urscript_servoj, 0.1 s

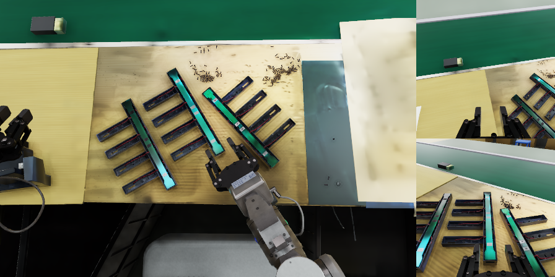R joints -9 12 -26 -87 2 3 3, 447 -25 34, 81 47 -34, 51 -86 0, 39. L joints -47 79 76 -124 -88 9 36, 472 273 201, 81 -14 -56, -16 -99 2, 28. Camera 360 -38 612, 19 6 -98, 1 -100 -6
servoj([-0.1592, 0.2092, -0.4538, -1.5270, 0.0310, 0.0546, 0.0557]) # right
rq_move(115) # right
servoj([-0.8276, 1.3753, 1.3350, -2.1629, -1.5284, 0.1656, 0.6360]) # left
rq_move(154) # left

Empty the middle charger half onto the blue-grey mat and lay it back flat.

servoj([-0.1383, 0.1962, -0.4600, -1.4836, 0.0264, 0.0316, 0.0563]) # right
rq_move(111) # right
rq_move(149) # left
